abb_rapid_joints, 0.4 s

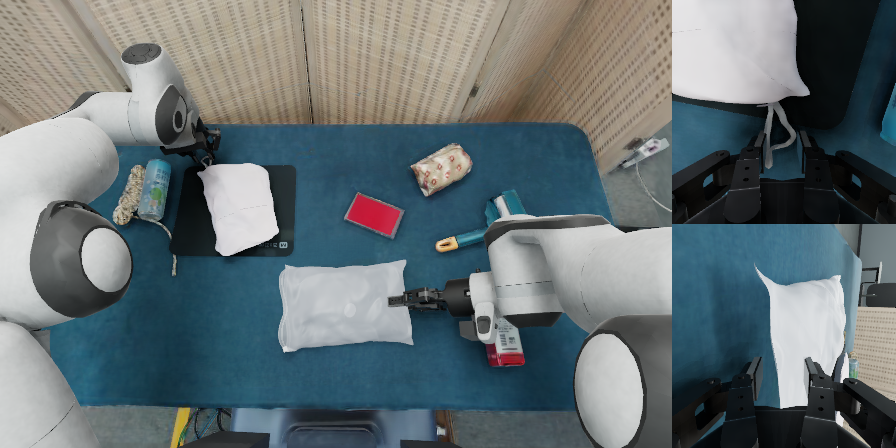R joints -5 21 -4 -146 74 115 59, 366 -128 41, -2 87 -50, -1 50 87, 36. L joints 20 53 -15 -78 15 129 122, 726 364 31, 0 0 -100, -25 97 -1, 26. Camera 199 -6 854, 39 2 -92, 4 -100 -1
T_ROB_R: MoveAbsJ [-4.6,21.0,-4.4,-146.3,73.6,115.3,58.5], vmax, fine, tool0;
T_ROB_R: g_MoveTo 35.5;
T_ROB_L: MoveAbsJ [19.9,52.7,-15.0,-77.8,14.9,128.8,122.2], vmax, fine, tool0;
T_ROB_L: g_MoveTo 26.4;

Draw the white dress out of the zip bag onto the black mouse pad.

T_ROB_R: g_MoveTo 0.1;
T_ROB_L: MoveAbsJ [19.6,52.7,-14.9,-77.4,14.8,128.3,122.5], vmax, fine, tool0;
T_ROB_L: g_MoveTo 0.1;
